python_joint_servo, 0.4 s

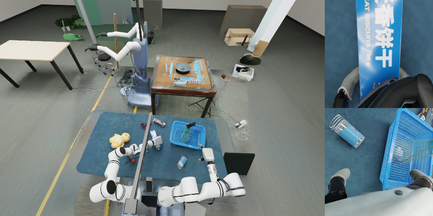R joints 9 -62 -2 -94 -87 87 -5, 328 -393 201, 43 39 -82, 88 1 47, 106, tips 0 67 144, -10 161 153, -14 80 84, -31 80 76, -48 86 70. L joints -74 -110 -5 -43 82 30 39, 497 -11 25, 16 7 -98, 38 -92 -1, 46, tips 16 86 130, 34 131 146, 27 79 93, 41 82 81, 57 89 63. Camera -101 -62 1304, 64 0 -77, 2 -100 2
right.servo_j([0.154, -1.084, -0.027, -1.647, -1.517, 1.525, -0.089])
right.gripper.move(0.106)
right.move_thumb(0.000, 0.067, 0.144)
right.move_index(-0.010, 0.161, 0.153)
right.move_middle(-0.014, 0.080, 0.084)
right.move_ring(-0.031, 0.080, 0.076)
right.move_little(-0.048, 0.086, 0.070)
left.servo_j([-1.299, -1.923, -0.090, -0.758, 1.439, 0.531, 0.684])
left.gripper.move(0.046)
left.move_thumb(0.016, 0.086, 0.130)
left.move_index(0.034, 0.131, 0.146)
left.move_middle(0.027, 0.079, 0.093)
left.move_ring(0.041, 0.082, 0.081)
left.move_little(0.057, 0.089, 0.063)

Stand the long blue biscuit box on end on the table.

left.servo_j([-1.297, -1.667, -0.190, -1.102, 1.281, 0.455, 0.792])
left.gripper.move(0.000)
